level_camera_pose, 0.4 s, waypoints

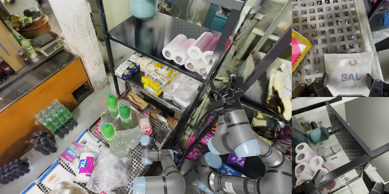R 314 475 461, -12 -19 97, 43 -89 -13, 88. L 61 1331 458, 21 95 22, 71 0 -70, 78. Camera 1341, 0 81 59, 100 0 0
R578619365488481597543411487088 L515833364521595522571500430078

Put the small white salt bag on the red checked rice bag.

R578619365488481597543411487087 L512805366516595526585500447037
